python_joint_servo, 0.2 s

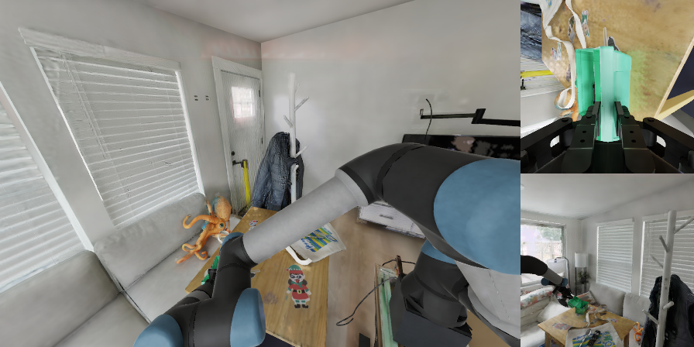R joints -144 -50 82 -112 -139 193, 583 351 110, 35 -68 -64, -30 57 -77, 14. Camera 269 569 617, 50 -79 -36, -86 -51 -6
arm.servo_j([-2.521, -0.874, 1.426, -1.958, -2.433, 3.362])
arm.gripper.move(0.014)

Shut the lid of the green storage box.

arm.servo_j([-2.540, -0.897, 1.432, -1.973, -2.373, 3.322])
arm.gripper.move(0.000)
